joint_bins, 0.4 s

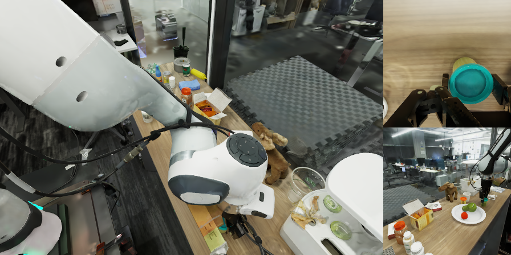R joints -13 21 -11 -125 6 146 -30, 515 -226 47, 0 0 -100, 0 100 0, 51. Camera 342 -364 644, 31 62 -72, 89 -45 0

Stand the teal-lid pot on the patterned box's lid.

131 116 126 127 124 117 132 33
